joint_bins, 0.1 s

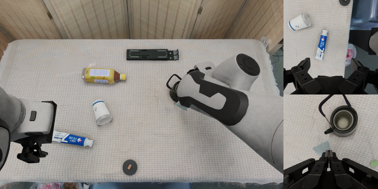R joints 49 0 -50 -147 26 150 -83, 462 -240 132, 9 22 -97, 26 -95 -19, 1. L joints -1 -41 0 -155 0 111 45, 318 239 303, -3 0 -100, -100 2 3, 85. Camera 197 -29 856, 39 -3 -92, -7 -100 0

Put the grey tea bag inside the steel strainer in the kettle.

124 134 129 134 135 122 127 0 128 128 128 128 128 128 128 255
